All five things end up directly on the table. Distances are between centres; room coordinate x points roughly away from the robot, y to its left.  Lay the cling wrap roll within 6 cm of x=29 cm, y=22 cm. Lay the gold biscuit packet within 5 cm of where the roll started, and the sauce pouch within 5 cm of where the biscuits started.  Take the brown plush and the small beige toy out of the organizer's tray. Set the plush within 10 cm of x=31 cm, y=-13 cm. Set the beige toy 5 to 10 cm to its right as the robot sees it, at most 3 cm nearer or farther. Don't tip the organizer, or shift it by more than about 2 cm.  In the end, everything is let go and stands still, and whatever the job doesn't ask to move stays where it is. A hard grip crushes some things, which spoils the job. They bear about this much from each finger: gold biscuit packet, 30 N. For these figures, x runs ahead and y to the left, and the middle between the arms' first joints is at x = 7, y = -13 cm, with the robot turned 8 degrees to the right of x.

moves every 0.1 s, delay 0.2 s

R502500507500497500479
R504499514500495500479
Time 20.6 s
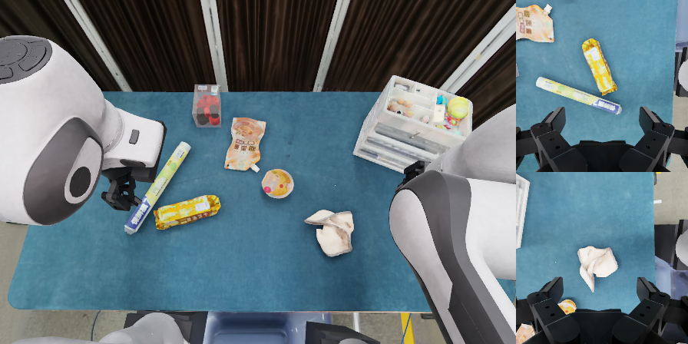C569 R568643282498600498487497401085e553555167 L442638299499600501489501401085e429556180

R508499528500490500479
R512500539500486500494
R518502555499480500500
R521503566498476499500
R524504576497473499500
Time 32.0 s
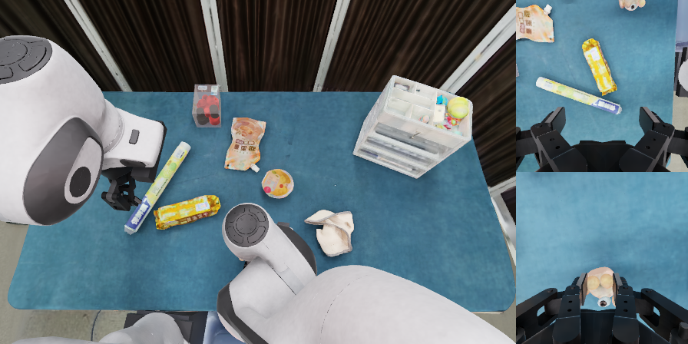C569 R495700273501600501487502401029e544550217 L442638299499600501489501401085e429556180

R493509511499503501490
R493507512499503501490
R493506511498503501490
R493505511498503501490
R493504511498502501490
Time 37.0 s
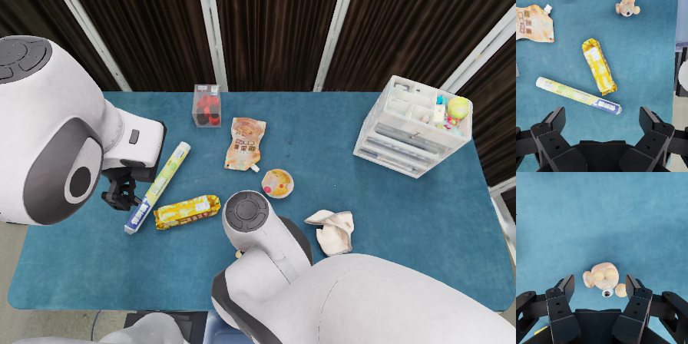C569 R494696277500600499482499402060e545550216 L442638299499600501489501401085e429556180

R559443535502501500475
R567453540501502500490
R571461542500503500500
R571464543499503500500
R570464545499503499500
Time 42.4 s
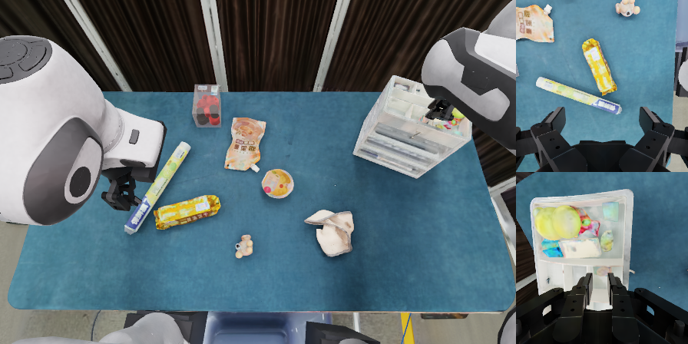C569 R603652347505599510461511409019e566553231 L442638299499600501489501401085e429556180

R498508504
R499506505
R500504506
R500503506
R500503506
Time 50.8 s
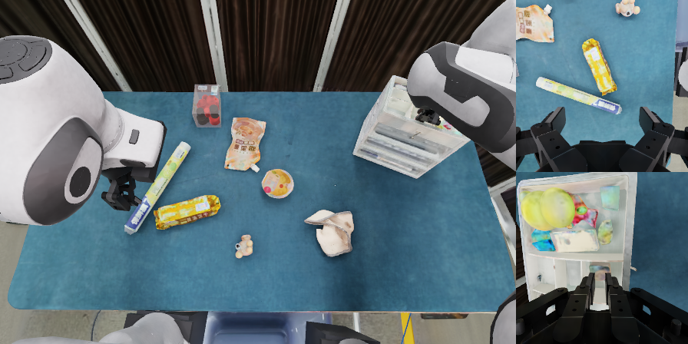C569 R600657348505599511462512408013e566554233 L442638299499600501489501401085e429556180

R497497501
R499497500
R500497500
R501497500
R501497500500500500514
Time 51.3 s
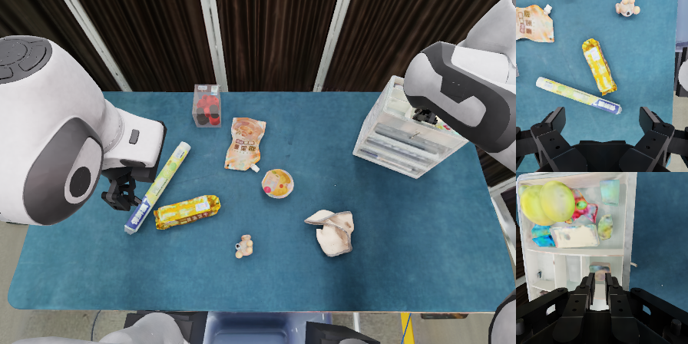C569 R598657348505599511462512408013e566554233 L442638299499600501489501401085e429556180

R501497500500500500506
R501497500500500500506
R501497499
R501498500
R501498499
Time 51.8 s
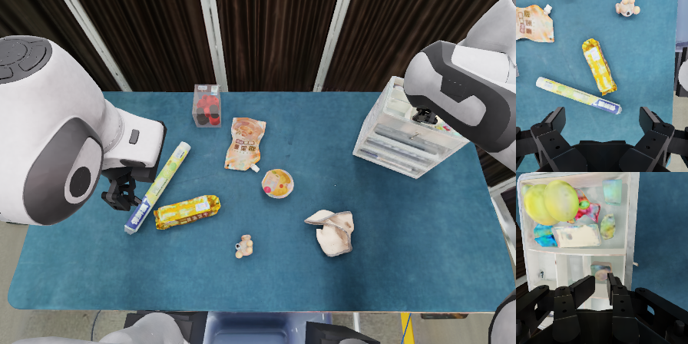C569 R598657348505599511462512408019e565554233 L442638299499600501489501401085e429556180

R501498499
R501498499
R501498499
R501498499
R501498499
R501499499
R502494499
R502490500
R503490500498481501500
R503491501497462501500
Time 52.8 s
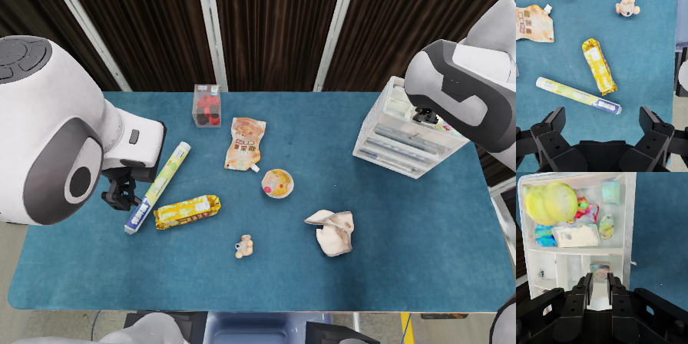C569 R598656348505599511462512408018e566554233 L442638299499600501489501401085e429556180

R504493503497445501500
R504496505496437502500
R502499508496434502500
R500501509496432502500
R500503513496432502500
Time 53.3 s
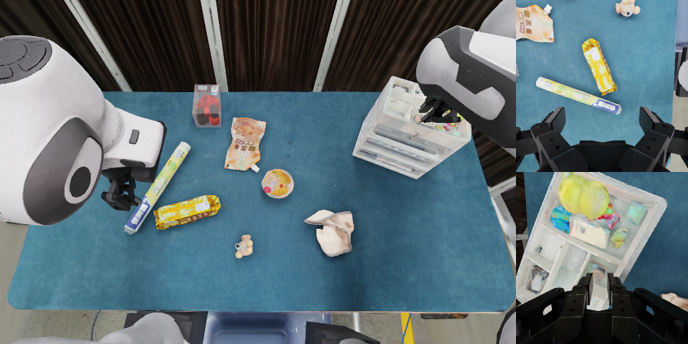C569 R600652345502600506514505401018e566554232 L442638299499600501489501401085e429556180

R500505514497431501500
R501507514498442501500
R503508514499453500500
R504512512499471500500
R504514511500483499500
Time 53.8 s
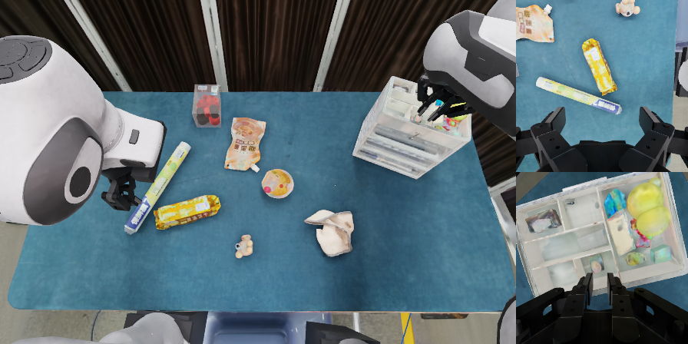C569 R599651345500600500582500443018e567554234 L442638299499600501489501401085e429556180

R504513511500491500500
R504510511501495500500
R504508511501496500500
R505506512502497500500
R505506512502497500500
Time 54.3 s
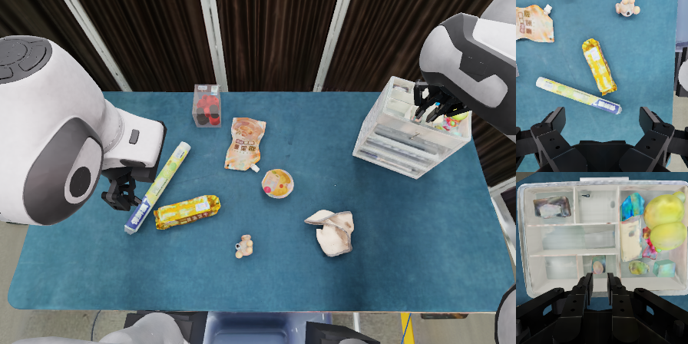C569 R599653345500600498591499458018e568555235 L442638299499600501489501401085e429556180

R505506512502497500500
R504506511
R503505509
R502503506
R501501503
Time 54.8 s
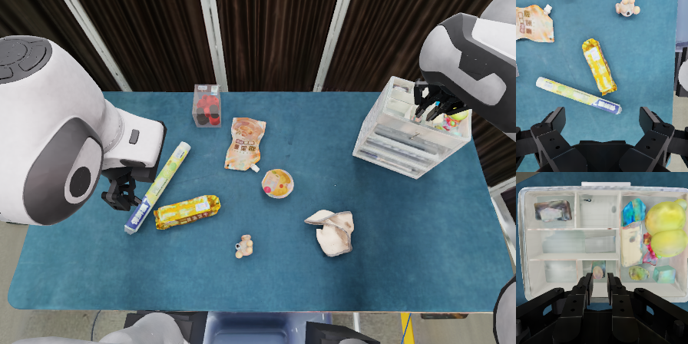C569 R600654346500600499592500461018e569556236 L442638299499600501489501401085e429556180

hold
R499498499
R499498498
R499498498
R499498498
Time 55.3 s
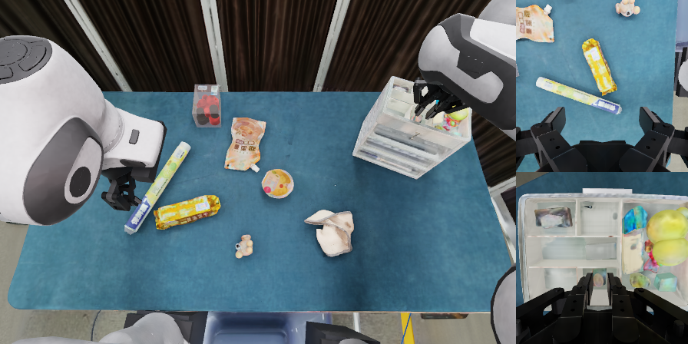C569 R600655348500600500592500461018e569557238 L442638299499600501489501401085e429556180

R499498498
R499498498
R499499498
R499499498
R499499498
R499499498
R499499498
R499500498
R499500498
R499501497
R499501497
R498503498
R497504499
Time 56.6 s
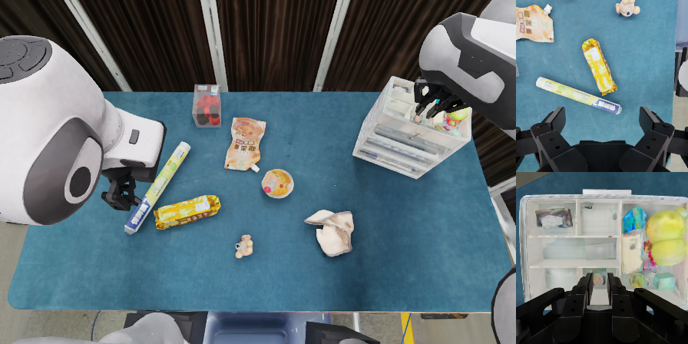C569 R600655348500600500592500461018e569556237 L442638299499600501489501401085e429556180

R497505500
R496506500500499500500
R496506501
R497507502
R497507502
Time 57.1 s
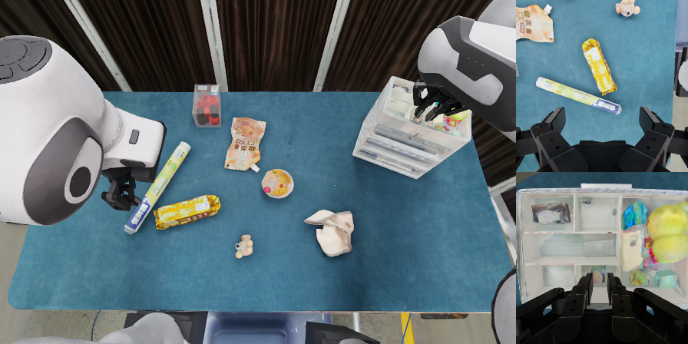C569 R600656347500600499592500461018e569556237 L442638299499600501489501401085e429556180

R498507502
R498506503
R498504503
R499503504
R499502504
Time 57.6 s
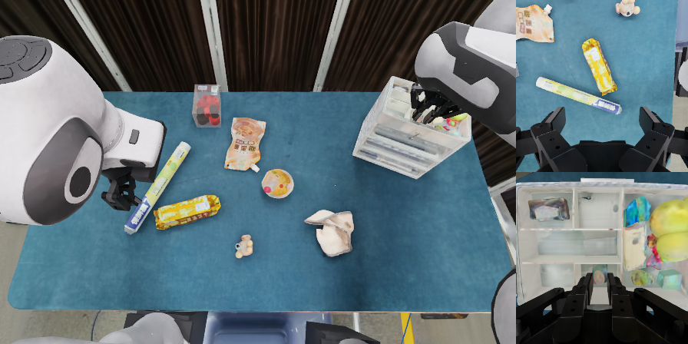C569 R600658346500600499592500461018e569556237 L442638299499600501489501401085e429556180

R499501504
R499501504
R499502504
R499502503
R499502502
R500502502
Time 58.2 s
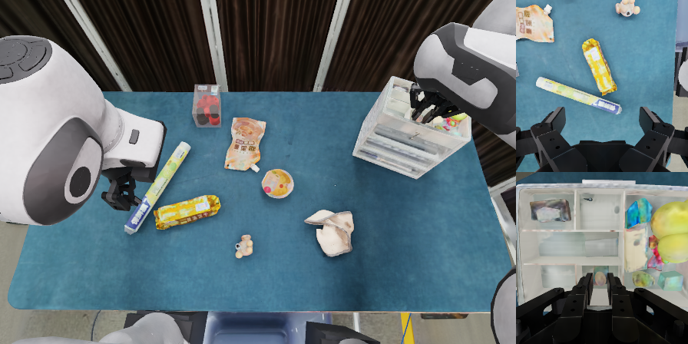C569 R599658347500600500592500462018e569556237 L442638299499600501489501401085e429556180

R501502501
R501502501
R501502501
R501502501
R501502501
R501501501
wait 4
R500500501500500500482
R500500501500500500482
R500500501500500500482
R500500501500500500484
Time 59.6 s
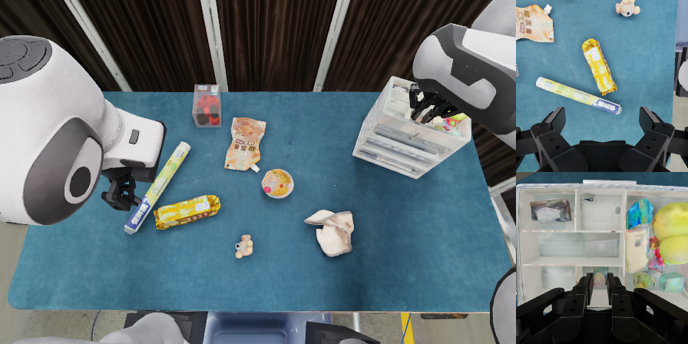C569 R599658347500600500592500462017e569557238 L442638299499600501489501401085e429556180

R500500501500500500484
R500500501500500500484
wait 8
R499496499
R499492497
R499486496
R499480495
R499474494
R498469492
R498465491
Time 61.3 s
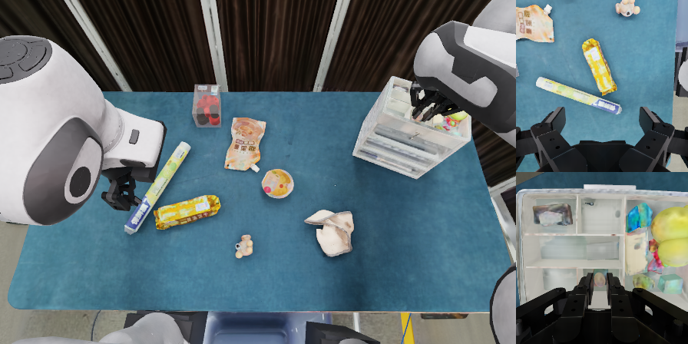C569 R600657348500600500592500462016e569557238 L442638299499600501489501401085e429556180

R498462491
R495456489
R492451487
R475460475499505501490
R459471463499509501490
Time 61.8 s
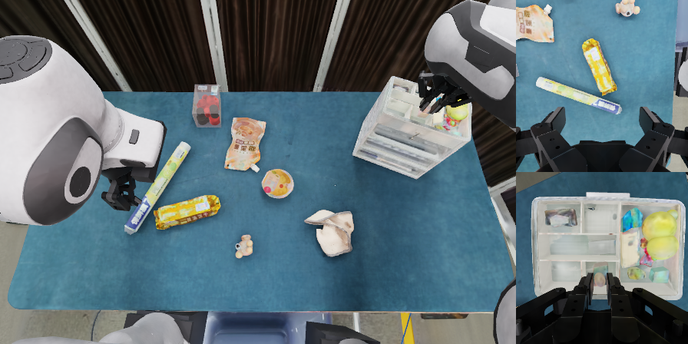C569 R600648348501600501592500462016e568555235 L442638299499600501489501401085e429556180

R440485449499516501490
R427495438499520501490
R423505430499523501490
R424511427501524501490
R429520429502524500490
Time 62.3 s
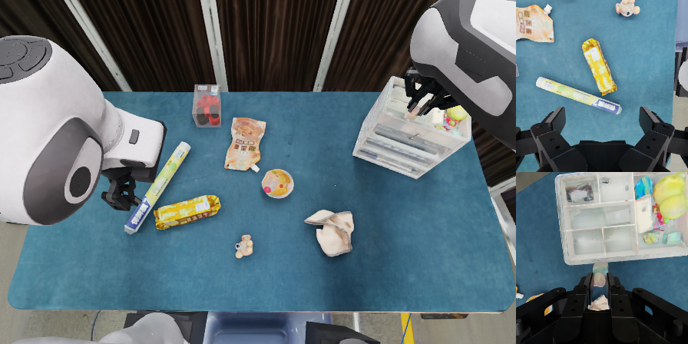C569 R584641339500600499587499451016e562551225 L442638299499600501489501401085e429556180

R434528430502524500490
R438535433502524500490
R441540435502525500490
R443543437502525500490
R444544438502525499490
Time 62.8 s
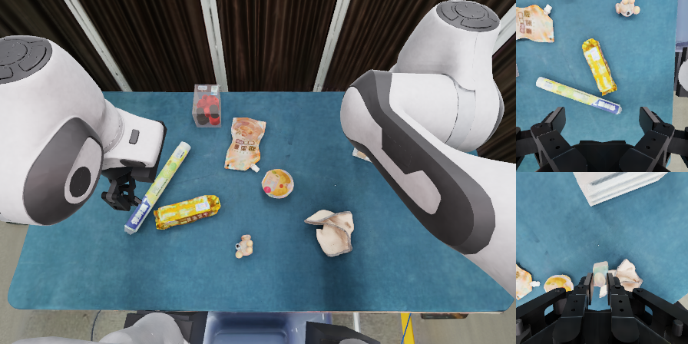C569 R557650319500600498571499429016e555547208 L442638299499600501489501401085e429556180

R445543439502525499490
R445543440502525499490
R446542441503525499490
R448542443503525499490
R451541445502524499490
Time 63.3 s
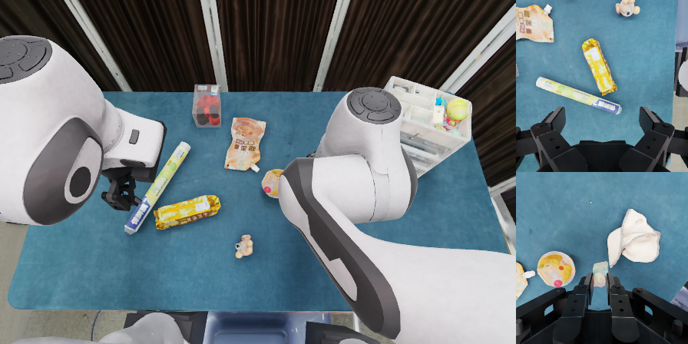C569 R533668301499600498548498412016e550548199 L442638299499600501489501401085e429556180

R455541448502523499490
R464542456502518499490
R470544464501514499490
R479549473500509500490
R484554479499507501490
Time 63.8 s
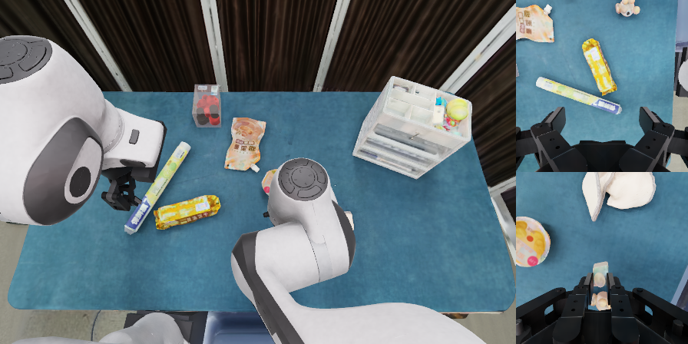C569 R513683283500600500526500403016e546548198 L442638299499600501489501401085e429556180

R492552486499505500490
R498549490499504500490
R502540494498503500490
R503533496498503501490
R504523498
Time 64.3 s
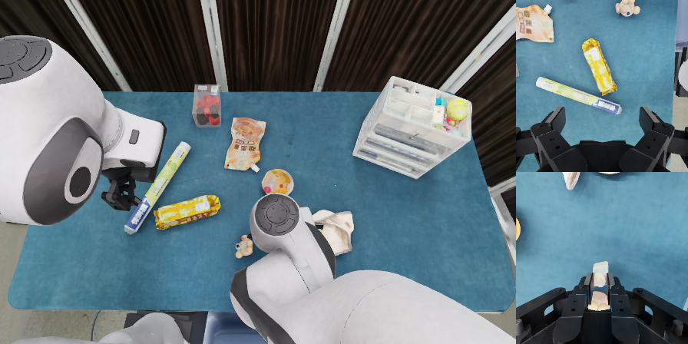C569 R507698277501600501522501402016e545549213 L442638299499600501489501401085e429556180

R503515500
R503510501
R503508501
R503505500
R503504499
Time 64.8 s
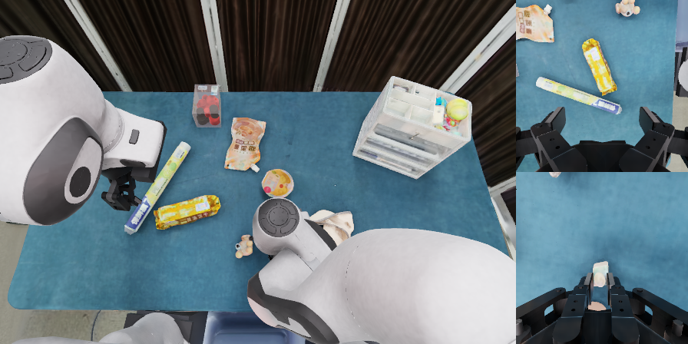C569 R507707276499600499521500402016e548552227 L442638299499600501489501401085e429556180

R502502498
R502501498
R502501498
R503501498
R503501498
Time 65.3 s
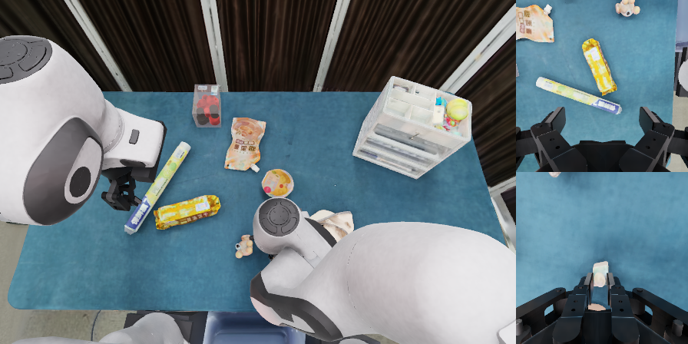C569 R507708277499600499520499402016e548553229 L442638299499600501489501401085e429556180

R503501498
R502501498
R502501498
R501501498
R501500498
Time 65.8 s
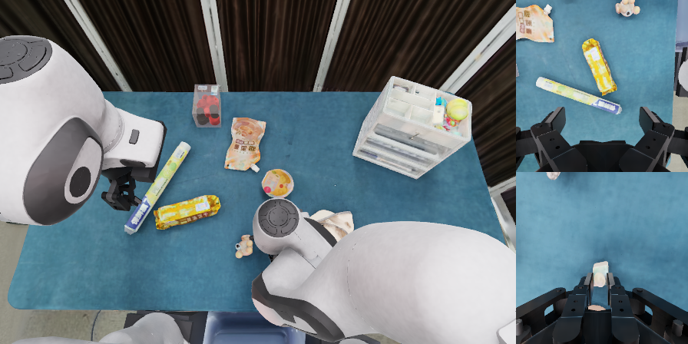C569 R507708277500600500519500402016e548553229 L442638299499600501489501401085e429556180

hold
hold
hold
hold
hold
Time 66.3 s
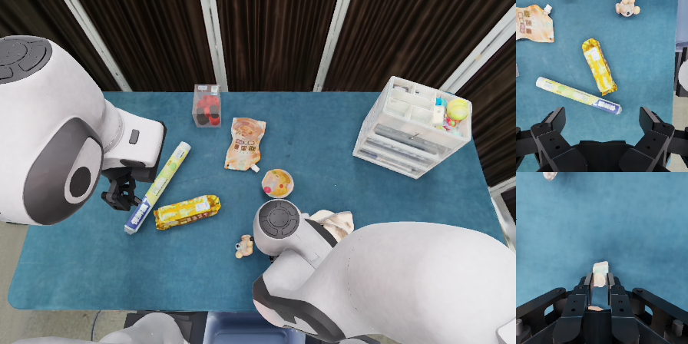C569 R507708276500600500519500402016e548553229 L442638299499600501489501401085e429556180

R500499501500500500514 L498505504500495500477
R500499501500500500514 L497511507500491500477
R500499501500500500514 L493522514500482500478
R500499501500500500508 L490531522500475500493
R500491501 L487544531500465500500
R500483501 L485552536499459499500
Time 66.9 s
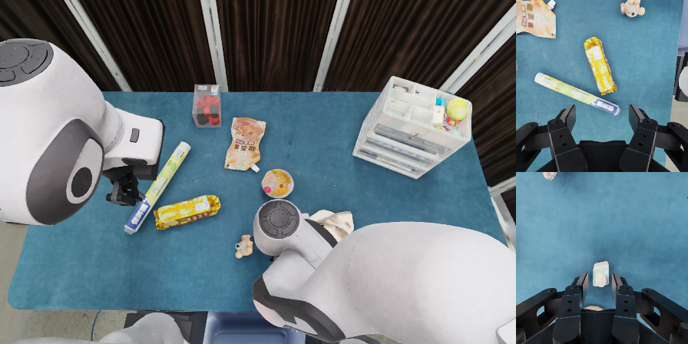C569 R507708276500600500519500402030e548552228 L441640300499600501499501400062e430555182

R502467501 L485559540499454499500
R507453501501498498500 L486562542498452498500
R518436502502498496500 L486562543498451497500
R526424502503498495500 L487562544499451497500
R538420502504501496540 L488558545499452497500
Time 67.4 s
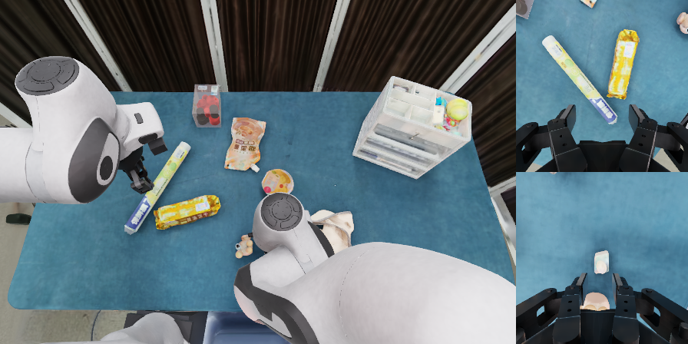C569 R505702276496600497517498402030e546551219 L434658310497600501549502413062e435549199

R547420502503503498540 L489556545500454497500
R558429500502506499540 L492553539500468497500
R565439498501508500540 L494551533500481498500
R568447497500510501530 L497542524500491498500
R571452498499510501518 L500534518500495499500
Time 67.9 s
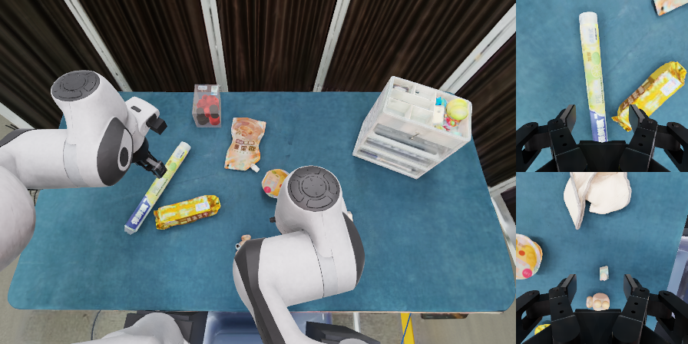C569 R520676280501600499513499401062e545550184 L429678321499600500586501449062e435548224

R573453499499510500505 L501520514500497499500
R574452500499509500500 L501510512
R570451500498509500500 L500503511
R566451501498509500500 L500501511
R557456501498507499500 L500501510
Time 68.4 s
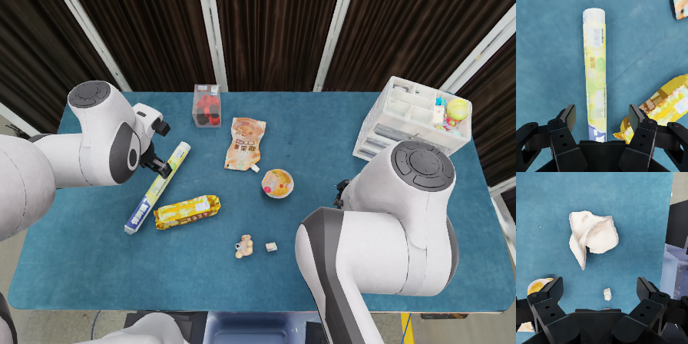C569 R543661281498600499499499400085e544555169 L428688324500600499588499453062e433550236

R549461500498506499500 L500502508
R536470499498503499500 L500503506
R527477497498502499500 L500503503
R517485496 L500503501
R510491495497499499500
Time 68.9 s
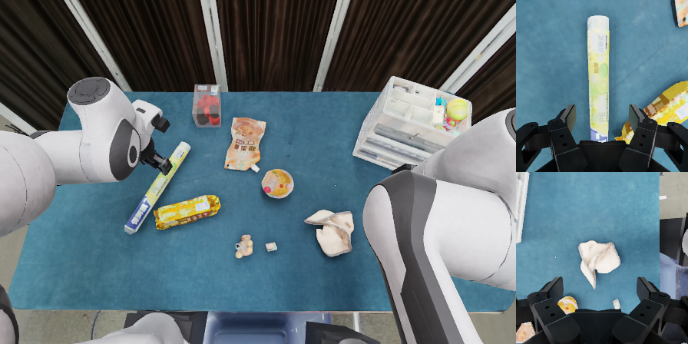C569 R565646283498600500486500401085e541556168 L428688327501600500589500455062e432550237

R506494494497498499500
R505495494497498499500
R505495495497498499500 L500498500
R505495495497498499500 L500498500
R504495496
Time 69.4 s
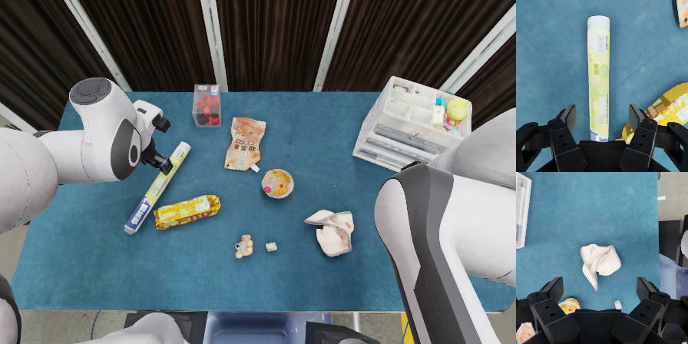C569 R567644283498600500485500401085e541556168 L428689327501600500589499455062e432550239

R503496498
R502498499
hold
hold
hold
